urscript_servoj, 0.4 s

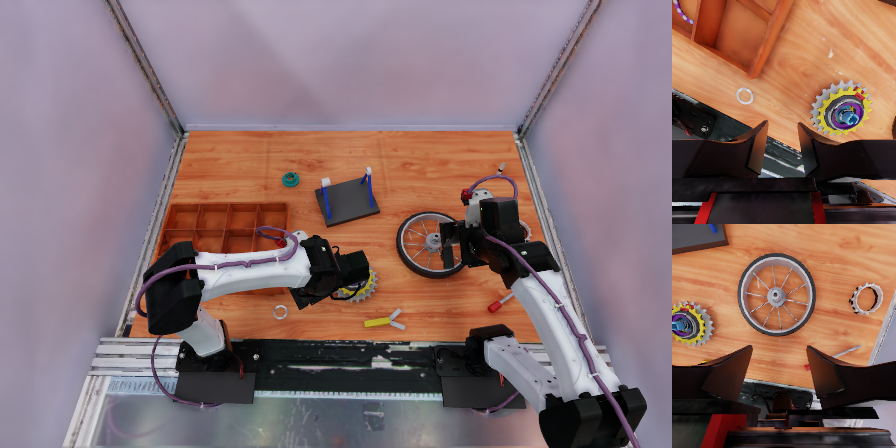R joints 11 49 46 -48 0 0, 216 -264 150, 61 12 -78, 19 -98 0, 87. L joints -68 91 65 -70 -27 -102, 135 87 87, 38 26 -89, 53 -85 -2, 49. Camera -181 8 936, 51 3 -86, 2 -100 -2
servoj([0.1899, 0.8468, 0.7984, -0.8351, 0.0048, -0.0062]) # right
rq_move(3) # right
servoj([-1.1935, 1.5907, 1.1317, -1.2168, -0.4791, -1.7740]) # left
rq_move(113) # left

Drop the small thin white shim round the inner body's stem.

rq_move(0) # right
servoj([-1.1597, 1.3556, 0.8832, -1.1754, -0.5146, -1.7201]) # left
rq_move(117) # left
